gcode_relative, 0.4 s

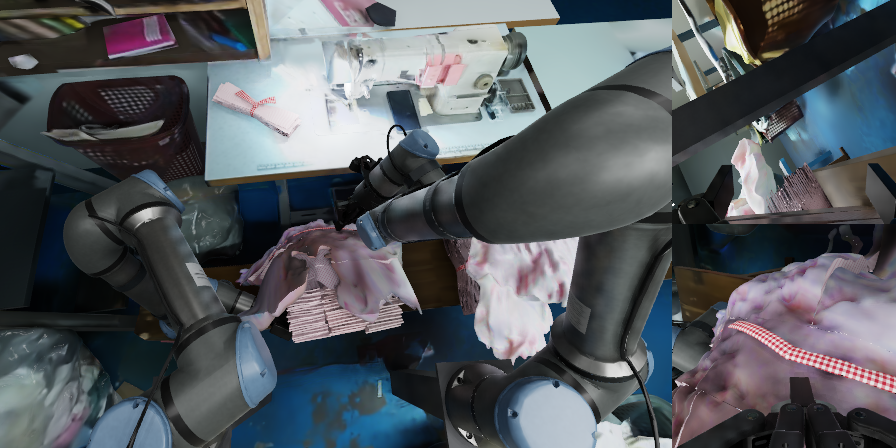R 424 -24 -15, -24 55 -80, 7 -81 -58, 1. L 177 75 -206, -35 -89 -29, 50 8 -86, 87. Camera 95 22 792, 38 -4 -92, -4 -100 3

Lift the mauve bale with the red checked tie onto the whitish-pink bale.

T1 G91 G1 X-6.1 Y-1.5 Z2.9 A0.0 B0.0 C0.0 S0.0
T2 G91 G1 X-0.2 Y0.1 Z-0.2 A0.1 B0.0 C-0.1 S87.4
